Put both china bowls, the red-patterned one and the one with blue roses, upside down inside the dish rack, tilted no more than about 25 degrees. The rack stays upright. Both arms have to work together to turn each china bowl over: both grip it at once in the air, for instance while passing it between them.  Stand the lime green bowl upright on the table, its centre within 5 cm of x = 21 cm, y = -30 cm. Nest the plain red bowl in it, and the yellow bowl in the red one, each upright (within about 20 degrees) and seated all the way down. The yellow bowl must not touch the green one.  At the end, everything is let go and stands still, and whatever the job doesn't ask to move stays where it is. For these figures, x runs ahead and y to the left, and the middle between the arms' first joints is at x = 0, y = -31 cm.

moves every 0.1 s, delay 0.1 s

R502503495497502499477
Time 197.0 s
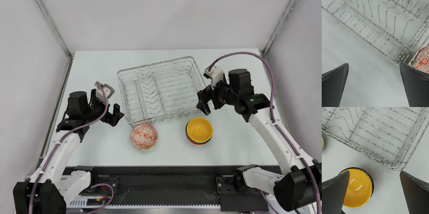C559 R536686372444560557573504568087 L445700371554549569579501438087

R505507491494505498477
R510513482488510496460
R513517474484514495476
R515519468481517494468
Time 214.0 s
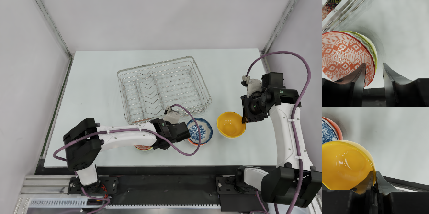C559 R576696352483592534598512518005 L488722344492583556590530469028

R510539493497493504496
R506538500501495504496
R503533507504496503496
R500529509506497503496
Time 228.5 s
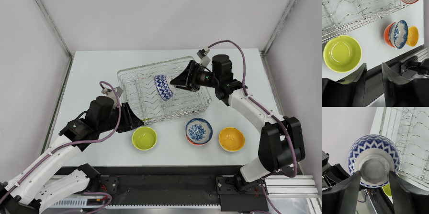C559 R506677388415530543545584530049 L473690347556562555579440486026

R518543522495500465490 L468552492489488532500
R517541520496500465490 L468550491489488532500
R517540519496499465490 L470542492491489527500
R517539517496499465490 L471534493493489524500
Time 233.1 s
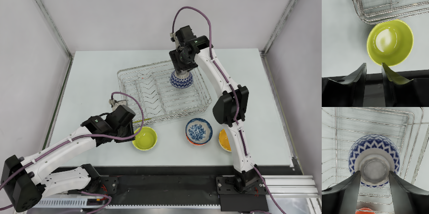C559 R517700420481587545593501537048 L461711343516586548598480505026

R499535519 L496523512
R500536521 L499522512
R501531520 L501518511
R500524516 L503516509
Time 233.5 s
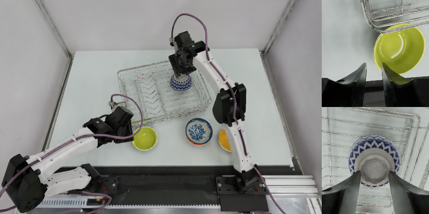C559 R517709423482588544593500537048 L459718345515587547598480505026

R499517512 L505515507
R499513508 L505515505
R499512507 L505514504
R499510506 L504512503
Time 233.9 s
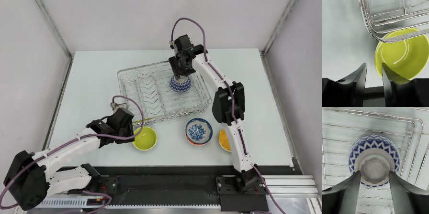C559 R517715425482587545593500537048 L459723347516586548598480505026

R500507505 L504509503
R500506504 L503509502
R501505502 L503510502
R502505501 L503511501
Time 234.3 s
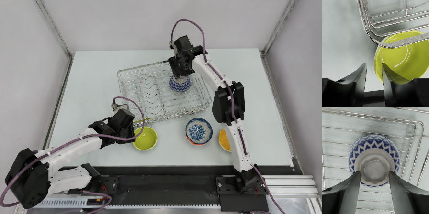C559 R517715426481587546593500537048 L460725347516586548598479505026

R502505501 L502509501
R502505501 L503506501
R502505501 L502503501
R502505500 L502503500
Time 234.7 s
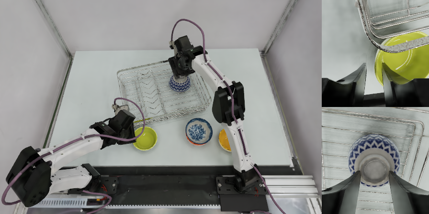C559 R517715427481586547593500537048 L460727348516586549598479505026

R502505500 L501504500
R502504499 L501504499
R502504498 L500503499
R502504498
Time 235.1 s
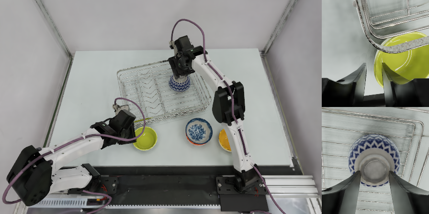C559 R516716427481586547593500537048 L460728348516586548598479504026

R502504498
R502504498
R502504498
R502504498499500500519 L500500500500499500474
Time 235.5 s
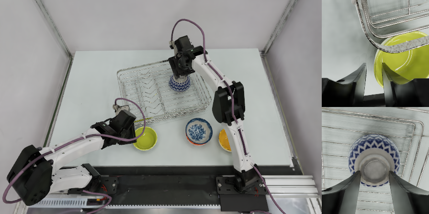C559 R517716427481586547593500537048 L460728348516586548598479505026

R502504498499500500519 L500500500500500500474
R501504498499501500518 L500500500500500501484
R499499498
R497498497
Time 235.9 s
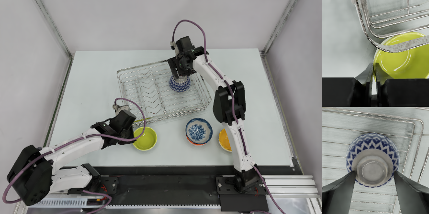C559 R518717427480586546593501537066 L461728348516586548598479505004

R498498497
R498498497
R500488495 L501494497
R503477492 L503486495499501501496
R504467481500500499491 L514484495499506500496
R505457471500500498491 L525481498500510500496
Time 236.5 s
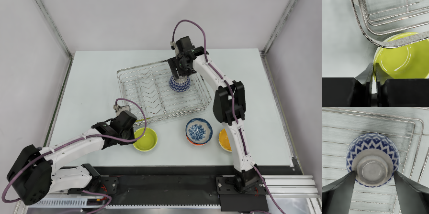C559 R518717427481587546593501537065 L461727346516587548598480504004

R504451468502500498493 L532481503501511498496
R501451462504500499491 L538485506502513497496
R500459458504500499491 L540488509502514496496
R501469454503501498494 L544492509502516496496
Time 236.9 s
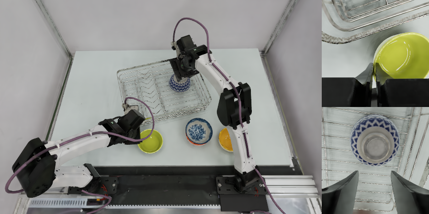C559 R520709416483588543592499538053 L468726345518588544598483494004

R499475471505502499500 L538490510503513494496
R498476474506502500491 L531493509503510494496
R498477473507502500491 L522498507503507494496
R500478464506502499493 L521502506502506494496
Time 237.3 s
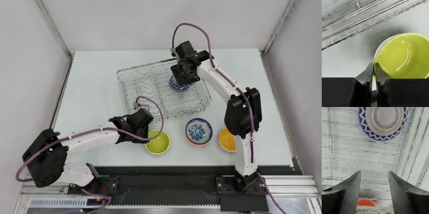C559 R521706403486590542592496539044 L476727346522588542597483484004

R498476474507502500500 L517502505502505495496
R496474475508502501491 L512500503501504496496
R498478473508503501491 L507499501501503498496
R501484463506503499494 L505499500500503498496
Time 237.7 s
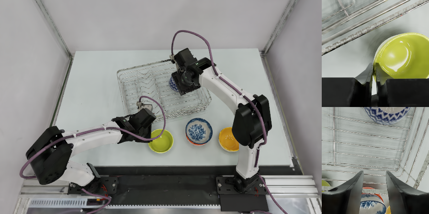C559 R521703392488589543591493540036 L480728348526587543596480482005

R499483472506503500500 L505499500500503498496
R498482474507503500494 L504499500500503499496
R500485472506504500494 L504499500
R502490462505503498495 L503499500
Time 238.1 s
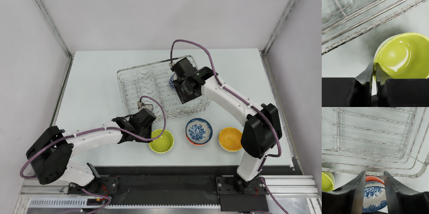C559 R521701381490589545591490540029 L480728348527586543596480480004

R500488471504503499500 L502499500
R501488471505503499500
R504492469504504499500
R507497459503504497500
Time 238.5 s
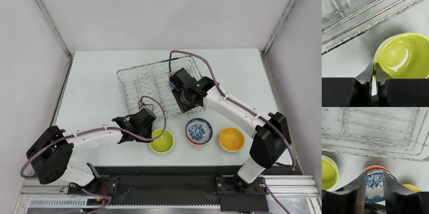C559 R520700370492588547590487541027 L481728348528586542596480479004

R504494468503503498500
R504493470504504498500
R506496473503505498500
R508499470503505497500
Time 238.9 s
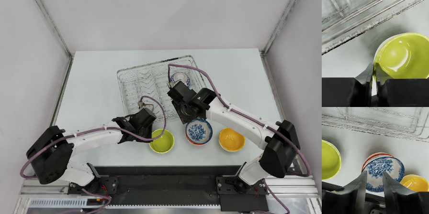C559 R520701359493587548590484541027 L481728348528586542596480479004

R506498472502504498500
R506496478503504498500
R506495488503505499500
R506496490503504498500
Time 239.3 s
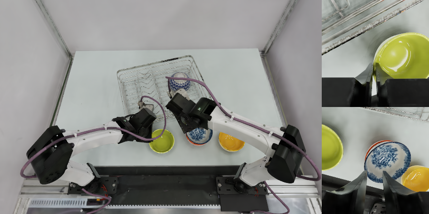C559 R521702351495587548590482541027 L481728348528586542596479479004

R506496491502504499500
R506496490502503498500
R505496490502503499500
R505496491503503499500
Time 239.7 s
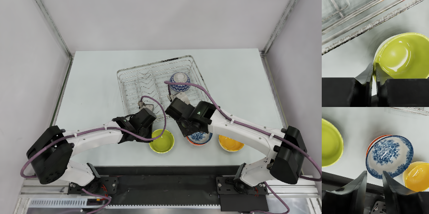C559 R521703348496587549590482540027 L481728348528586542596479479004

R506496491503503499500
R506495492503503498500
R505494495502503499500
R505494498502503499500
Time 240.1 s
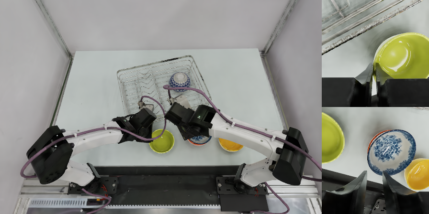C559 R521703345497587549590481540027 L481728348528586542596480479004

R505495500502503499500
R505494500502502499500
R505494500502502499500
R505494500502502499500
